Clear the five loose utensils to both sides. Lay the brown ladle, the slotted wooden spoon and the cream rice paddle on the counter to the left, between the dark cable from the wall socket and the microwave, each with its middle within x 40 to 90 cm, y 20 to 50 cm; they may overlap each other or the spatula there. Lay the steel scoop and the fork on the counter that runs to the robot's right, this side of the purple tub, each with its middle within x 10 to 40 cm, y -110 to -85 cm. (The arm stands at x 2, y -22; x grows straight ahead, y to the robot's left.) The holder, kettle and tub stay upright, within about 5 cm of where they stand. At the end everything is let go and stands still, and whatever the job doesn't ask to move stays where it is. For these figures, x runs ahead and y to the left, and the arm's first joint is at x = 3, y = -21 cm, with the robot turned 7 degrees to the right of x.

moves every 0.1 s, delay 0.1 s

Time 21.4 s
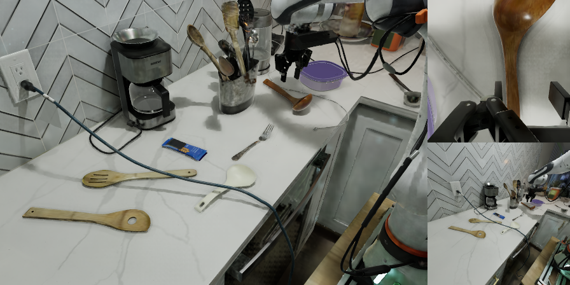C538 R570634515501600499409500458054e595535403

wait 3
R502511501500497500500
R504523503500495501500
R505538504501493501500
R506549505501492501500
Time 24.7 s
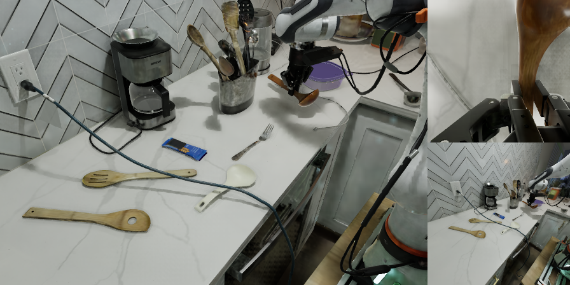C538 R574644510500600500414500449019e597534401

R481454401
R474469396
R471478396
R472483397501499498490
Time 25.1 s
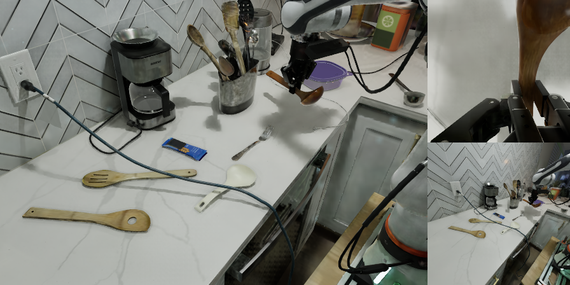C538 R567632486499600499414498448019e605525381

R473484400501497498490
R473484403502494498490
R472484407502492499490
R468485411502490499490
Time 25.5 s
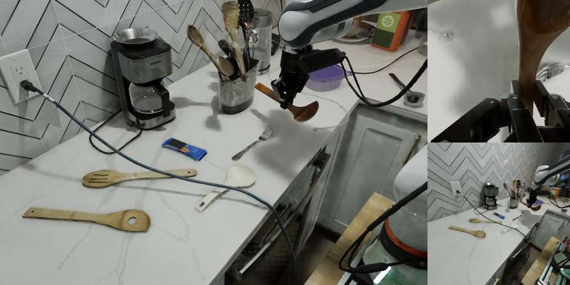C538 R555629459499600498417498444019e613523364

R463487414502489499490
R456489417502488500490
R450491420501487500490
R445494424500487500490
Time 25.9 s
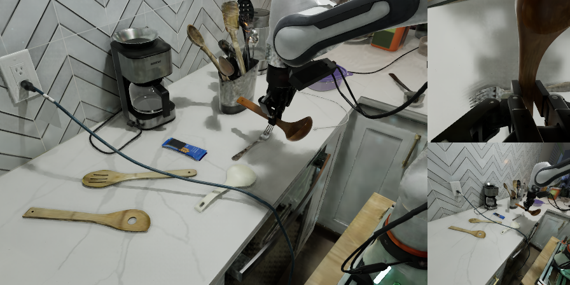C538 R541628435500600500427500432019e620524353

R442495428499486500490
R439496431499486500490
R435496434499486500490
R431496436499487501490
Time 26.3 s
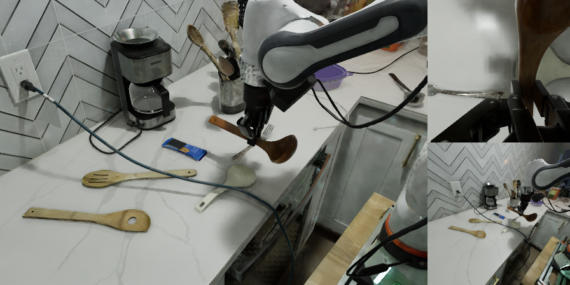C538 R525628413501600501439501420019e620524352

R427497437499487501490
R426498437498488501490
R426498435498489500490
R426498433498491500490
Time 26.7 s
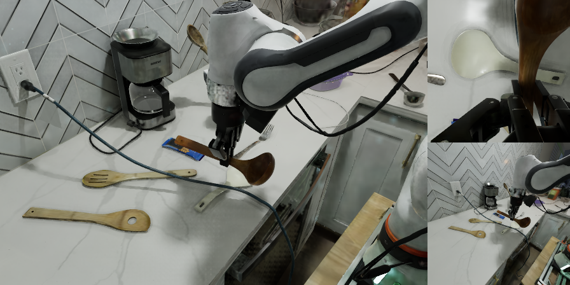C538 R506628394500600502453502412019e613524355

R426498432498492500490
R427497431499494500490
R428497432500496500490
R429496433
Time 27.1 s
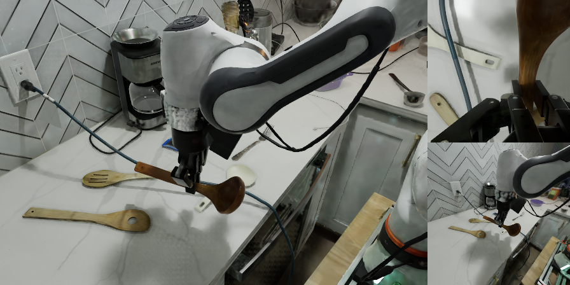C538 R487628372499600500462499407019e600524360

R430496432
R431496434
R433496435500502497490
R440496442501503497490
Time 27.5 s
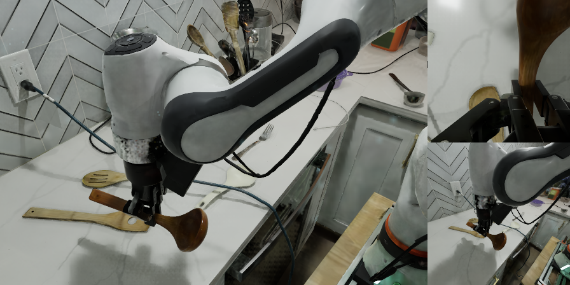C538 R469628351498600499465499406019e585528365

R445497449501503497490
R455497462501503498490
R464496472501503498490
R476495485502503498490
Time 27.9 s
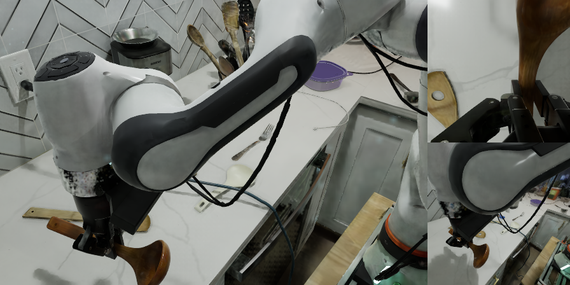C538 R455629335498600498465498406019e570535367

R485494494503503498490
R492493500503503499490
R496493502503503499490
R498493502503502499490
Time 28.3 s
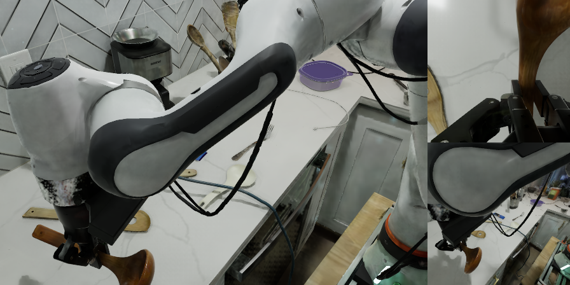C538 R451629332499600497464497407019e564539367

R499493502504502499490
R498494501503502499490
R499497500
hold
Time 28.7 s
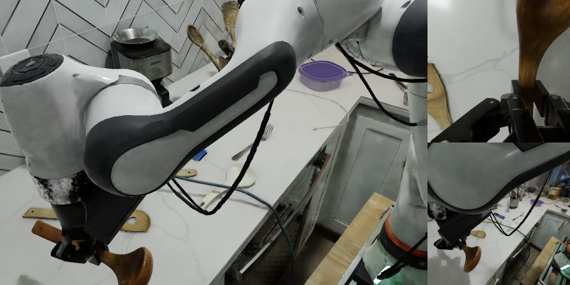C538 R451628333500600500463500407019e564539367

R499501501
R499502502
hold
hold
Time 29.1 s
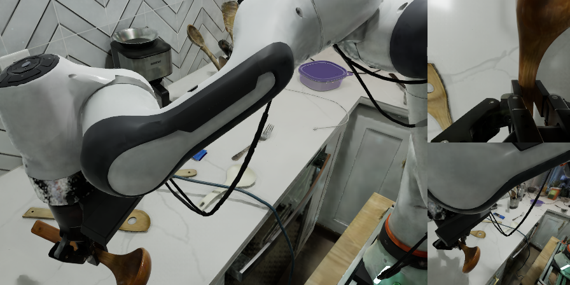C538 R450628333500600500462500407019e563540367

hold
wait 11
R499508505500495501490
R498518510500491501490
R496534514500477501490
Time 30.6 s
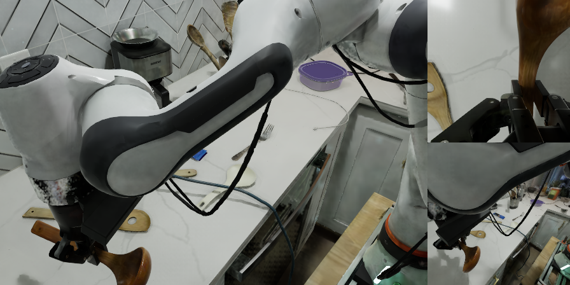C538 R450628333501600500464500407019e563540367

R495549515500464501490
R495553512499461501490
R495551508498464500490
R496542504498474501490
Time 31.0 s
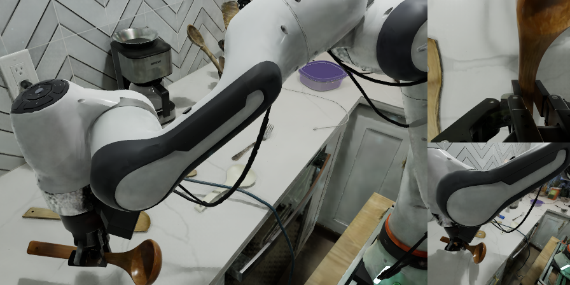C538 R450639338501600502494502400019e560542369

R496532501498482501490
R496524499498489502490
R497519498498494502490
R497515498498496502490
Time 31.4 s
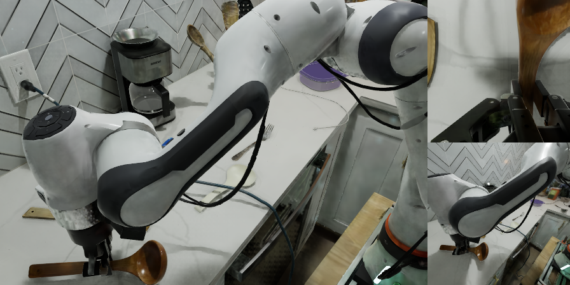C538 R449649340501600502512502401019e557545370

R498513498498498501490
R498511499
R498510498
R498509498498499502522
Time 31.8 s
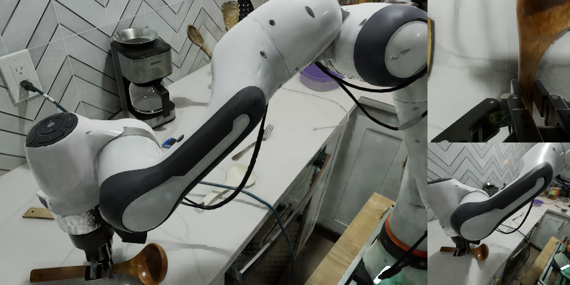C538 R449651340502600502513501401019e556546371

R497507498498499502522
R498506498498499502522
R498506499498499502514
R499506499498499502505
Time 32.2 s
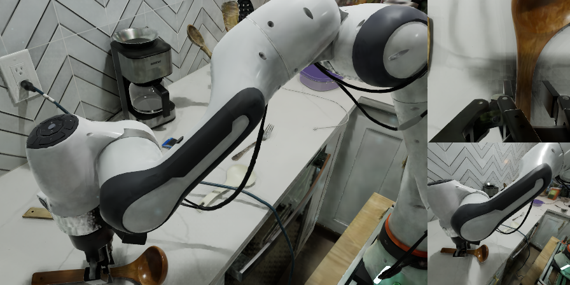C538 R449652340501600501513501401039e556546371

R499506499
R500505499
R500504499
R500502498
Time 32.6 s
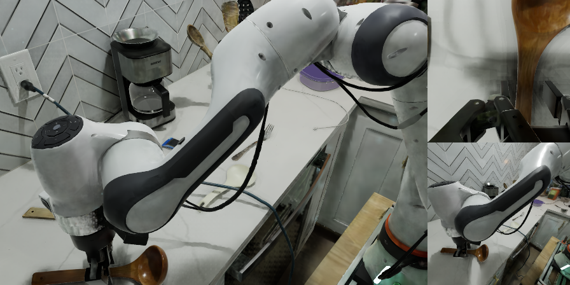C538 R448653340500600500514500401041e556546372

hold
hold
hold
hold
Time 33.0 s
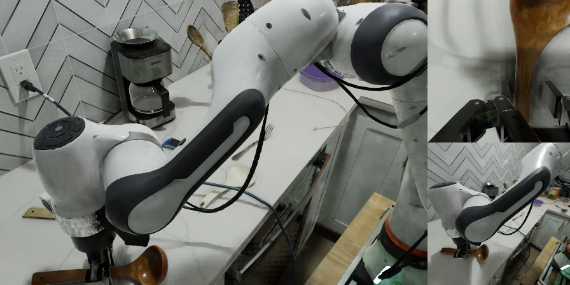C538 R449653339499600499514499401041e556546372

hold
R503489503
R507479505
R518459512501497497500
R529442520502493495500
R543438533504483487512
R553441542505475482512
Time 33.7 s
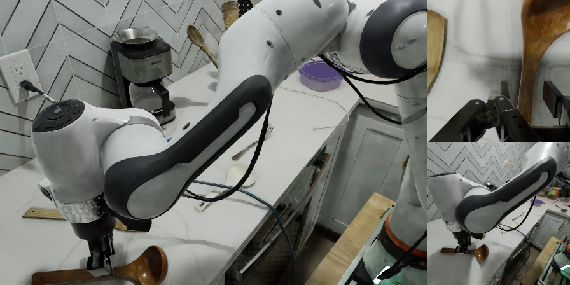C538 R451645343501600501519501402042e560543373

R562458552508466476510
R566473556510460473500
R567489558511462475500
R566499559512466479500
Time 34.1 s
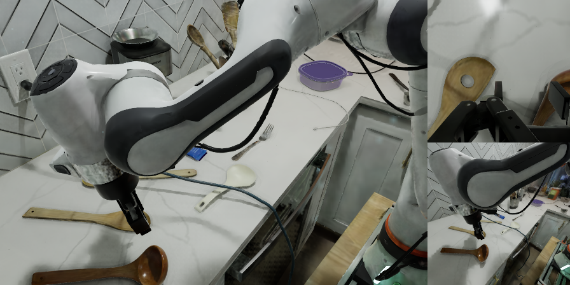C538 R467634359520597514551502414053e567537373

R563502554509478487500
R560501549506487492500
R550496540504494497500
R540494532503497500500
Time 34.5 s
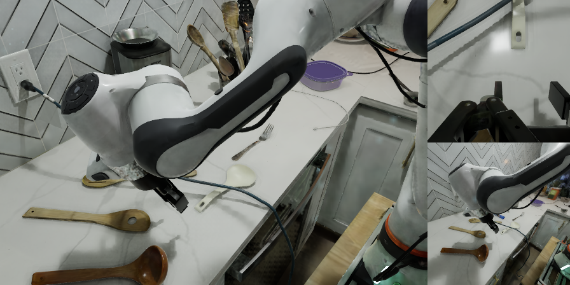C538 R482637374530592526569498428054e573534372

R528493519
R518493508
R511493501
R507494499
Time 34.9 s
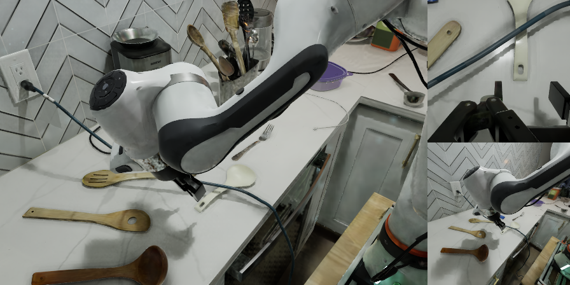C538 R489637381530591530571500430054e579530370

R505494499
R504494499
R504494498
R503495498
